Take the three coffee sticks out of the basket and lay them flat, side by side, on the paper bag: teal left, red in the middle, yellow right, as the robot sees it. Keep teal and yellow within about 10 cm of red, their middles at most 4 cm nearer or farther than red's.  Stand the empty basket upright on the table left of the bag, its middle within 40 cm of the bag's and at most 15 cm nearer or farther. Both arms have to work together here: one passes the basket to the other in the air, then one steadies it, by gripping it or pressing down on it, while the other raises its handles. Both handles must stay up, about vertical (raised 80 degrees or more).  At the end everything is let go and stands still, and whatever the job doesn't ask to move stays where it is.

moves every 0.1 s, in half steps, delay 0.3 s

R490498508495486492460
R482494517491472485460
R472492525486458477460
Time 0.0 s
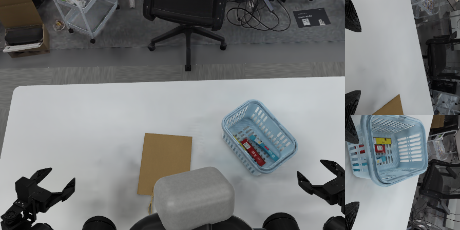C568 R617776313468558575591497541093e585760204 L399779310533557575592498462092e432760201

R466494528484450473476
R464494532483446471491e622436539
R465494530482446472500e621426552
R466494528480446471500
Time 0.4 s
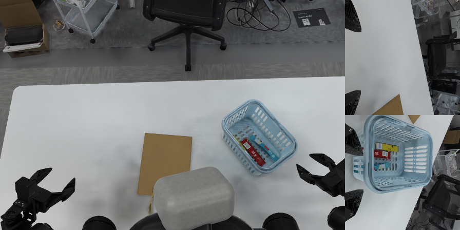C568 R613775317461567563579490560054e598755207 L399779310533557575592498462092e432760201

R465494530481446469500
R465492533486444470500
R466492531486444473500
R469494530489444476500e561394590
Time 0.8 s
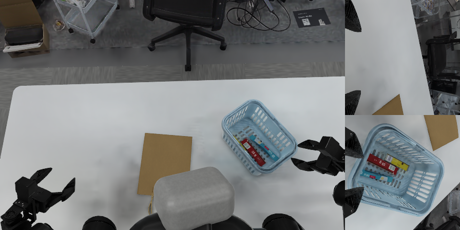C568 R606773324457582538548485587049e621741219 L399779310533557575592498462092e432760201

R472494530492442476500e551382591
R476498527494442475500
R475498529495442478500
R477498528497442482500
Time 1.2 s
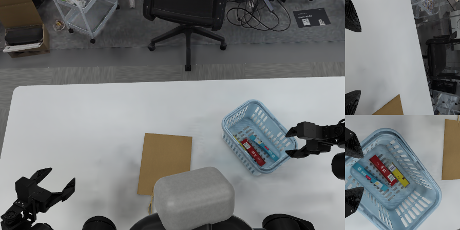C568 R598771330463592514506487599049e635721237 L399779310533557575592498462092e432760201

R483498527498442480500
R485504524500442481500
R483506523501442484500
R481504526503442488500
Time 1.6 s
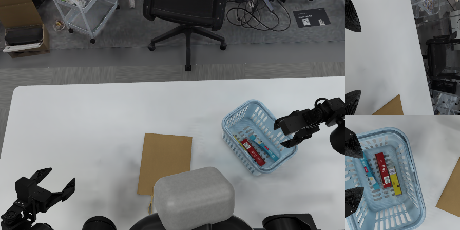C568 R591769337474596500461489592049e638693257 L399779310533557575592498462092e432760201

R477500528504440490500
R477502528505440492500
R478502531506440494500
R476502530507440497500
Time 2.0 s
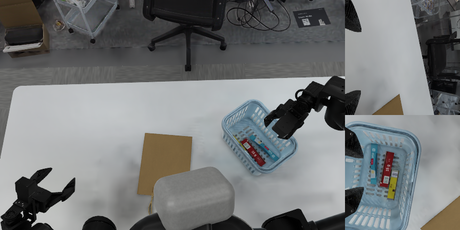C568 R587769341485599493425493566049e629677275 L399779310533557575592498462092e432760201

R476500530508440495500
R475500529508440495500
R474500531507440497500
R474500531507440497500
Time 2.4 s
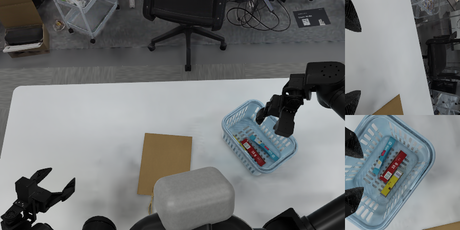C568 R582769347492599493403494526049e619674288 L399779310533557575592498462092e432760201

R469500530507440500500
R468498529507442500500
R466498528507444500500
R469498523506456501500
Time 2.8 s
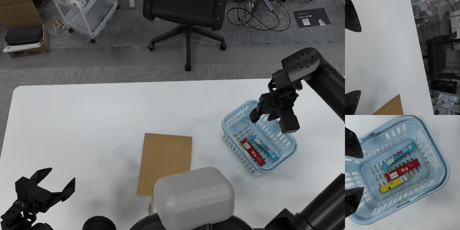C568 R578769352498600495402498480049e611677298 L399779310533557575592498462092e432760201

R471498517503468502500
R482498505502482501500
R492496502500494500500
hold
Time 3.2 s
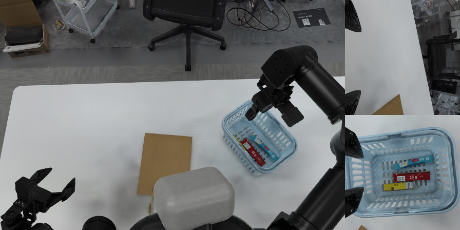C568 R574769357500600499415500448049e606683303 L399779310533557575592498462092e432760201

hold
hold
hold
R508522484500500500491
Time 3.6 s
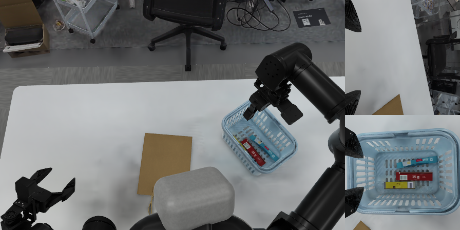C568 R572769358500600500418500443049e605682304 L399779310533557575592498462092e432760201

R514544466500500500491
R526576443500502500493
R529594431e555518457
R531604420e552522459
R533602421
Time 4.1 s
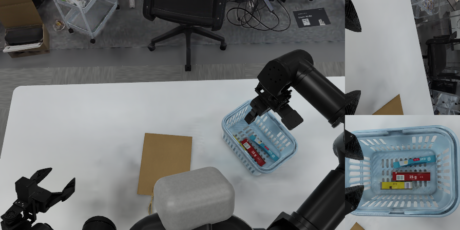C568 R574774354500600501417501444042e609684301 L399779310533557575592498462092e432760201

R530606436
R524610447
R518606457
R519604458
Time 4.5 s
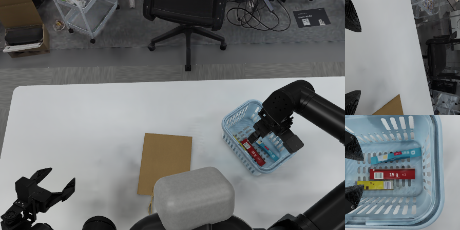C568 R580794341500600502417501444041e619690293 L399779310533557575592498462092e432760201

R514582466
R511562471
R503530488
R503512492
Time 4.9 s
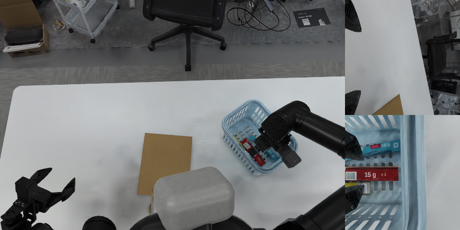C568 R584814334500600501417501444041e622699290 L399779310533557575592498462092e432760201

hold
hold
R500504500
R502506501500502500500
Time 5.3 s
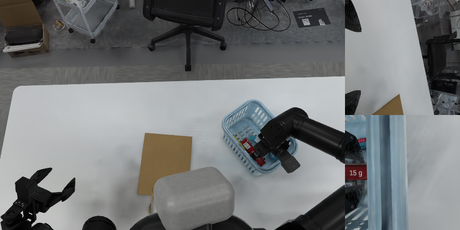C568 R585820332500600500417500444041e623702290 L399779310533557575592498462092e432760201

R502508501
R500508500
R500508500
R500508500
R500508500
R501508498
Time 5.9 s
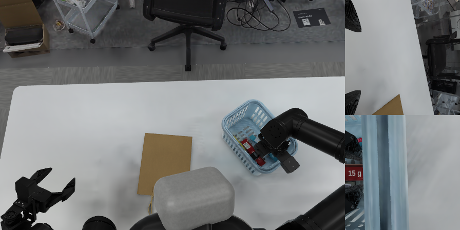C568 R585821332500600500417500445041e622702290 L399779310533557575592498462092e432760201

R500508500
R498510499
R498510499
R501510498
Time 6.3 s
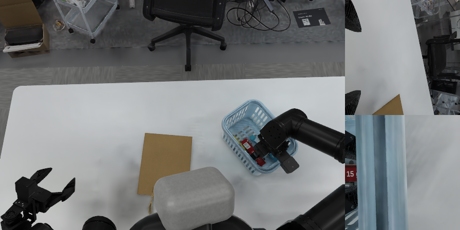C568 R586823332500600500417500445041e622703291 L399779310533557575592498462092e432760201

R500508500
R500500500
hold
R500498500
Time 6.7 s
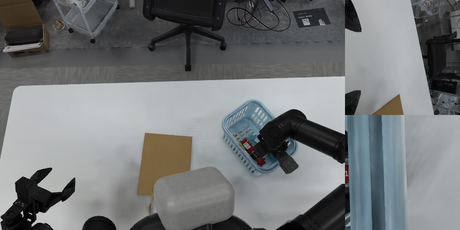C568 R585824332500600500417500445041e622703291 L399779310533557575592498462092e432760201

R501496498
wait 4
R500498500500500500482
R500498500500500500482
R500498500500500500486
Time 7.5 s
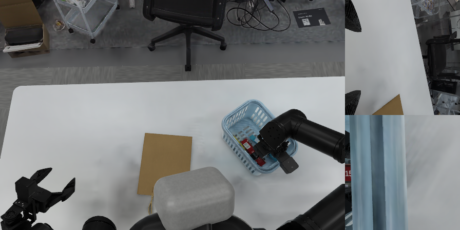C568 R585824332500600500417500444041e622703291 L399779310533557575592498462092e432760201

R500498500500500500493
R500498500500500500493
R500500500500500500493
R499470502
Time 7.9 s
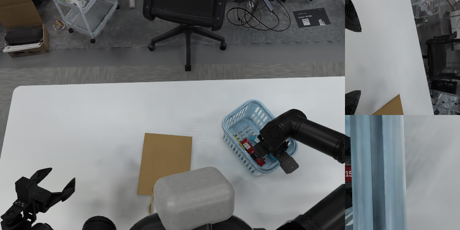C568 R586823332500600500417500445030e622703291 L399779310533557575592498462092e432760201

R497440505
R492400516
R490376520
R490362524
R491358525
R473366521504504500490
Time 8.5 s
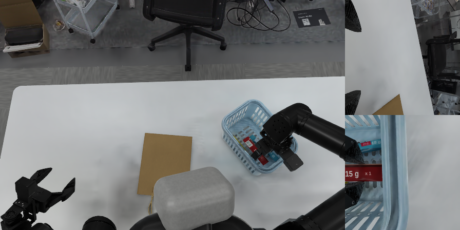C568 R585809331501600498417500445030e624697289 L399779310533557575592498462092e432760201

R455374519504510500490e477420507
R413430500500520500504e462428523
R382478492502528497500
R368510469498528496500
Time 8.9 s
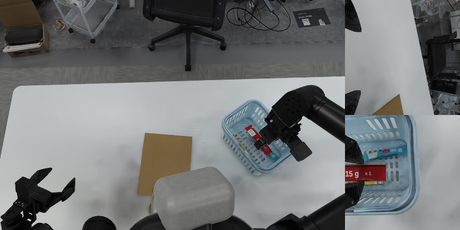C568 R580782333499600499415499447030e623686288 L399779310533557575592498462092e432760201

R365512467498528499500
R365522470498526499500
R365532470498524499500
R364548469498520499500
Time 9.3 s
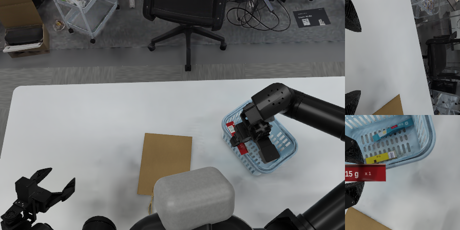C568 R555777332499600501406500466030e613676295 L399779310533557575592498462092e432760201

R366558468498518499500
R369568468498516499500
R371572469497516501500
R370574470497516501500e392580543
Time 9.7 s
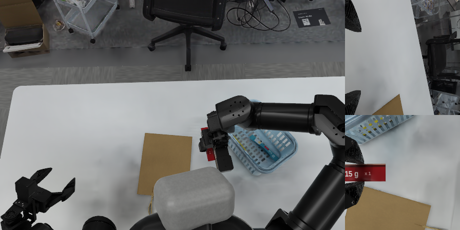C568 R528784328500600501401500485030e597677306 L399779310533557575592498462092e432760201

R368572474499518502500e393594532
R388578472497514501500
R411584477497510501500
R453576489499506502500e461584499
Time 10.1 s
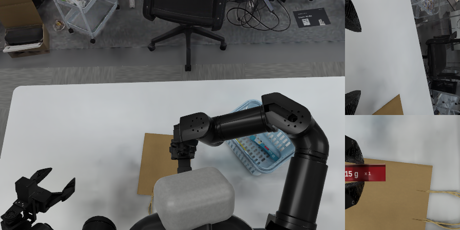C568 R502798323501600501400501498030e576688316 L399779310533557575592498462092e432760201

R485564493e494578494
R499536494
R497510498
R496500502
